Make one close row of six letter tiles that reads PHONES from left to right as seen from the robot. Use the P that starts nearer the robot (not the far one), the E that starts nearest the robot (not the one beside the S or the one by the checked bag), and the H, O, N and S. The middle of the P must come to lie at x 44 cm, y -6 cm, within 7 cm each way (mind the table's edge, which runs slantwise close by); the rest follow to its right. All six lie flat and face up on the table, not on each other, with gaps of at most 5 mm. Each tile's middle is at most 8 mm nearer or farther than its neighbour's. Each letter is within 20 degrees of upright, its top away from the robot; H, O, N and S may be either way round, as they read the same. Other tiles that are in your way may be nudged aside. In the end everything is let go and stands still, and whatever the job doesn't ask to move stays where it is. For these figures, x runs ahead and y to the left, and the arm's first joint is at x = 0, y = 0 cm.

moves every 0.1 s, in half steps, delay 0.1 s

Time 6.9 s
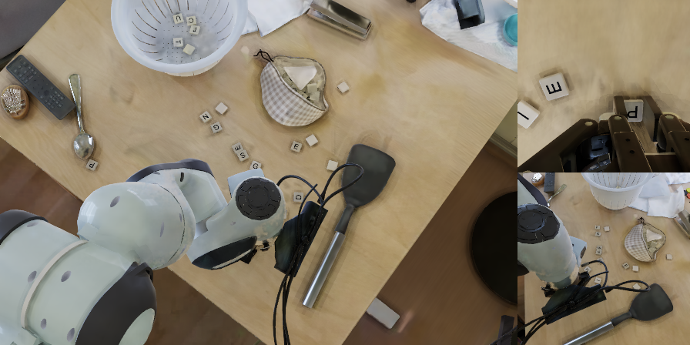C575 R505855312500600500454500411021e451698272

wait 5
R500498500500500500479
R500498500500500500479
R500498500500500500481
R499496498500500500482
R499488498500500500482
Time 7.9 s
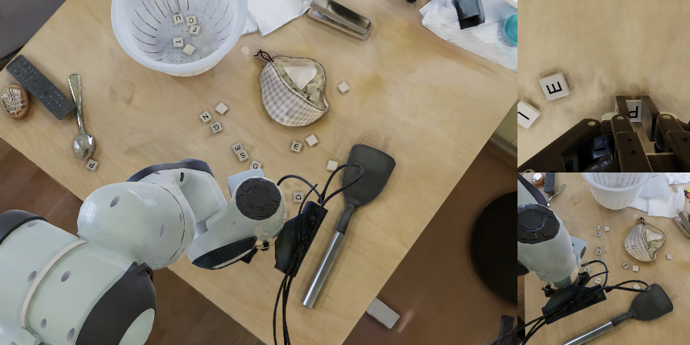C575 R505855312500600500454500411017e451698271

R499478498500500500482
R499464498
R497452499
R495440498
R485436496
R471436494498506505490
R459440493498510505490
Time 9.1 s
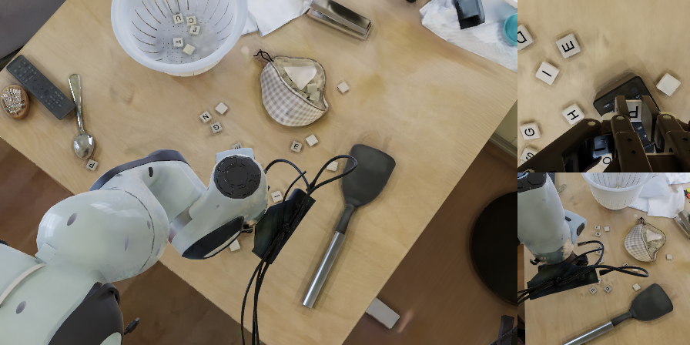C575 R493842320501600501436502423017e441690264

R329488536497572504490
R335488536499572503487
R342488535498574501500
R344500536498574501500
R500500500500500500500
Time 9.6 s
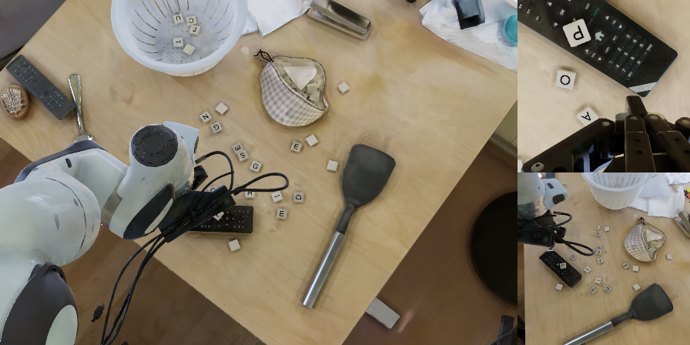C575 R461842331500600501410501457000e430689264

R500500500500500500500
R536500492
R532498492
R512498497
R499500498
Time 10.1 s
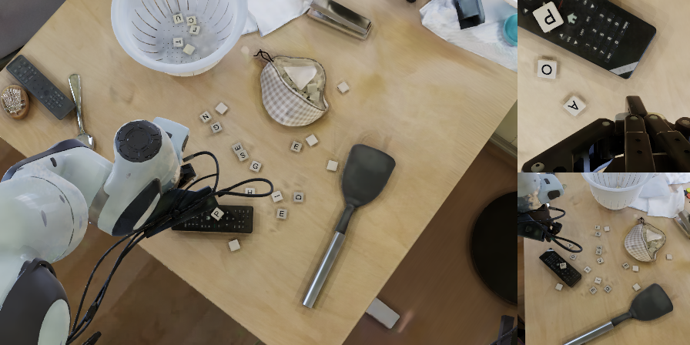C575 R461842332500600501409501458000e429689264

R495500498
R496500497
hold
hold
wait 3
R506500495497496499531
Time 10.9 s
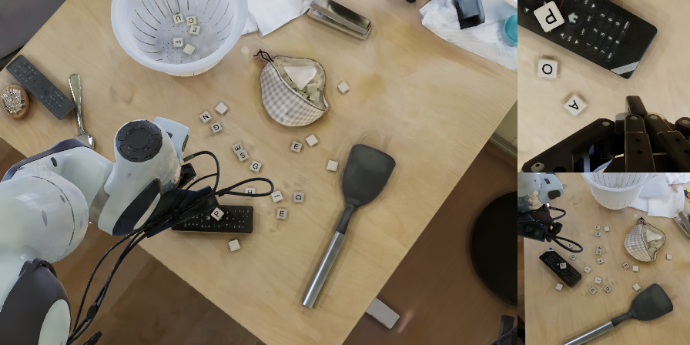C575 R461842332500600501409501457000e429689264

R514500491496492500531
R545500479496474500529
R578500468496460502520
R603500456496450502512
R616500450496444502500
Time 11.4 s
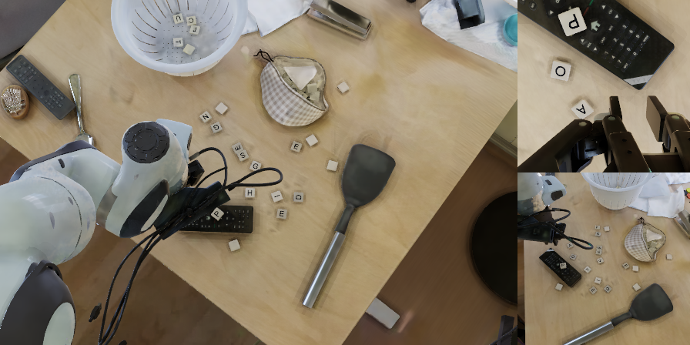C575 R467842330502600500417501445030e431689264

R597504457497450504500
R572508466499458503500
R542516480499470503500
R523524492499480503500
R509526500501488502500
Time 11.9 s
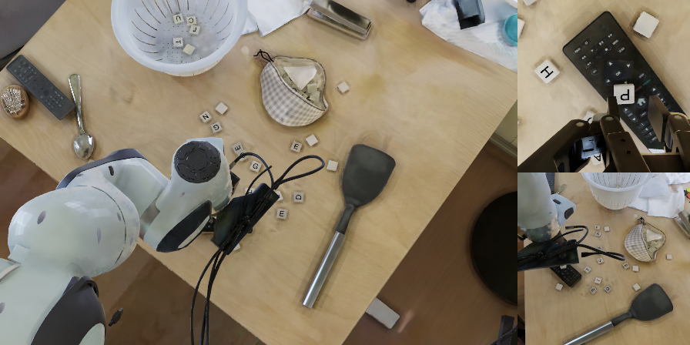C575 R484843322501600499435500424031e439689264

R504526505
R506522508
R506518508
R509514509
R509512509
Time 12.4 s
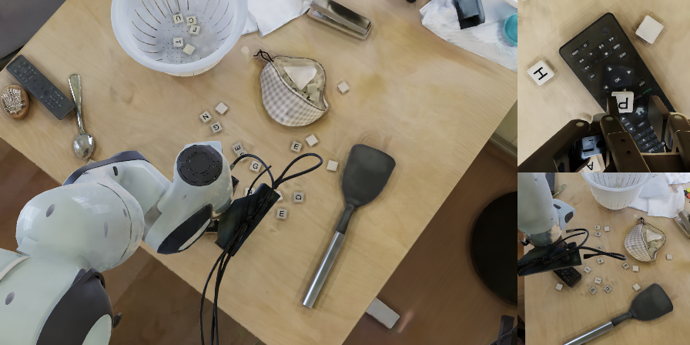C575 R484846321500600499439499421032e440691266

R508510507
R508510507
R508508507
R508506507
R508506507
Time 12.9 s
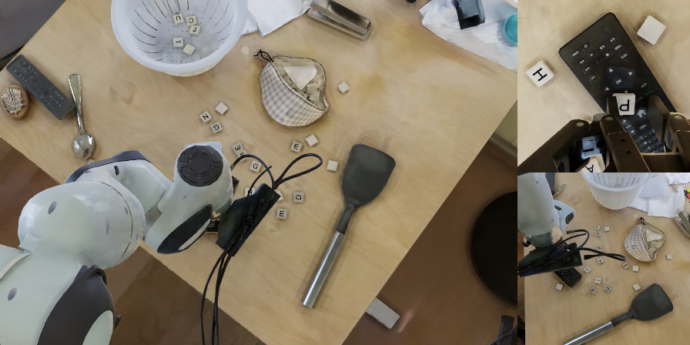C575 R484847321501600499439499421032e440692267

R508506507
R507504506
R504504505
hold
hold
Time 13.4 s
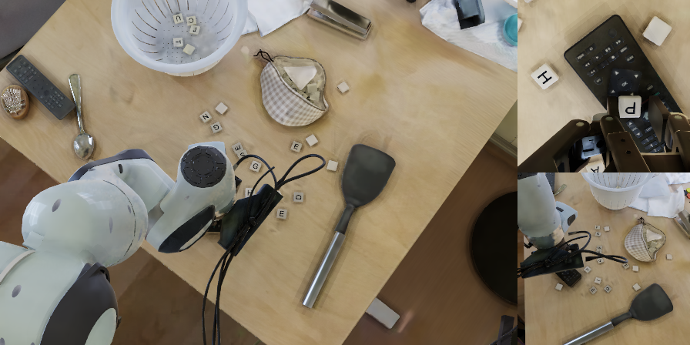C575 R485848322500600500438500422032e441692267

hold
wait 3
R499500498500500500494
R499500498500500500495
R499500498500500500490
R499500498500500500495
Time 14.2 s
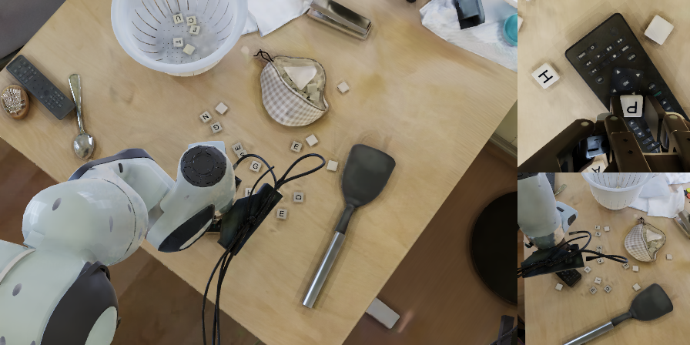C575 R485848323500600500438500422026e441692268

R499500498500500500474
R499500498500500500478
R499500498500500500479
R499500498500500500482
R499500498500500500482
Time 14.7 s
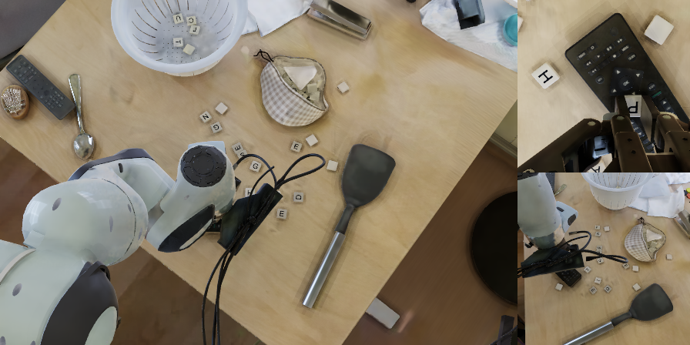C575 R485848323500600500438500422017e440692267

R499500498500500500482
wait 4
R499498498
hold
R492482502500504500490
R484468503500508500490
R448454516500526500490
R413444526498544501490
R367452536498562501490
R338466541497574504490
R326488540497582504490
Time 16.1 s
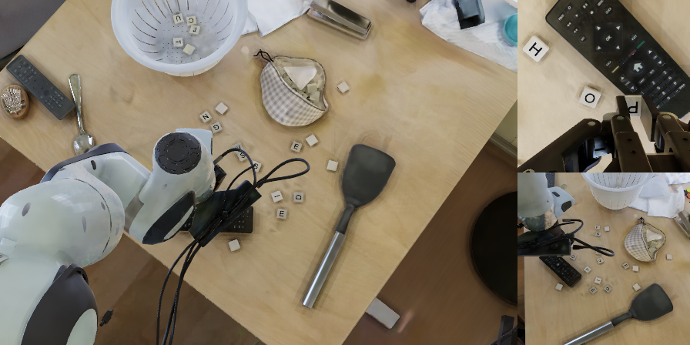C575 R473843329501600501422502437017e435690265

R328506539495586503490
R349520536495582503490
R368532534496576500490
R401542534496564500490
R425546533495552498490
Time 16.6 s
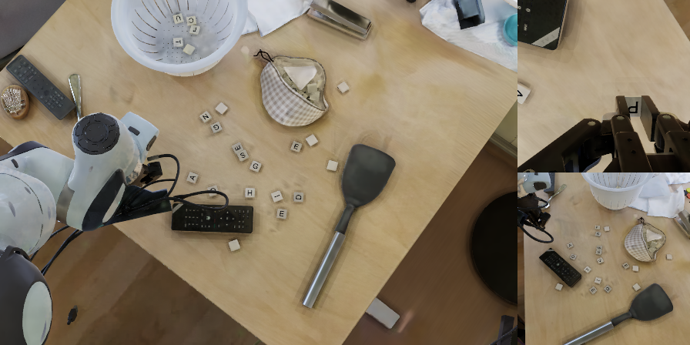C575 R442844336499600501402499481017e423690265

R455544530496536497490
R475542527498526496490
R490534520498516496490
R497526517499510498490
R498520514499508498490
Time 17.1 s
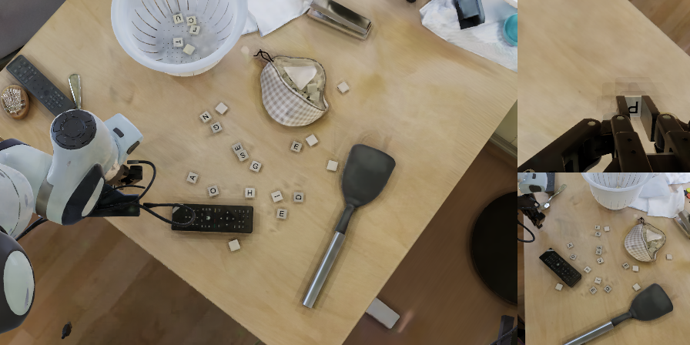C575 R434852338500600499400500499017e416695271

R498516514500506500490
R498512514
R498510514
R500508513
R499508512
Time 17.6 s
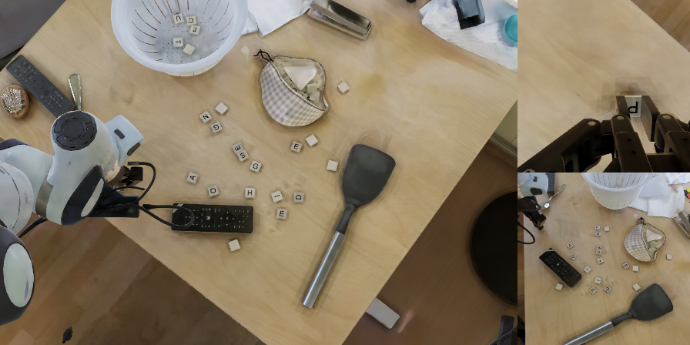C575 R434853338500600500400500500017e416697272

R499506512
R497506512
R497506512
R497504512
R498504510
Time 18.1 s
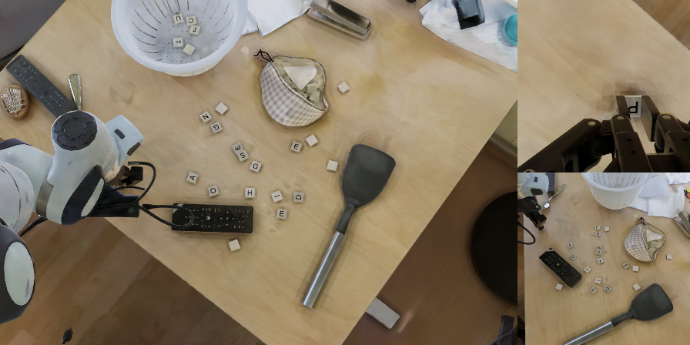C575 R434854339500600500400500500017e416697273

R499504507
hold
hold
hold
R498498496
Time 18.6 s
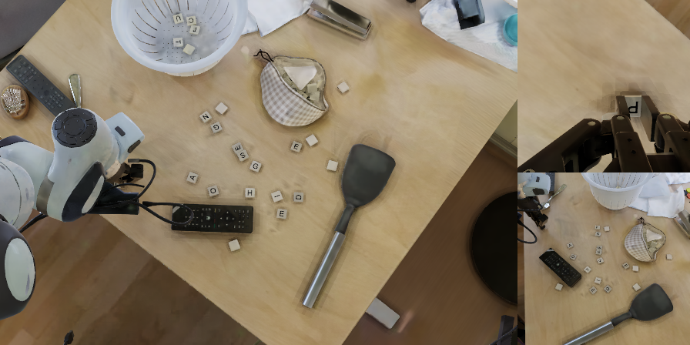C575 R434855340500600500400500501017e416698274

R498498496
R498498496
R498498496
R498498496
R498498496
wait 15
R501500497499500498514
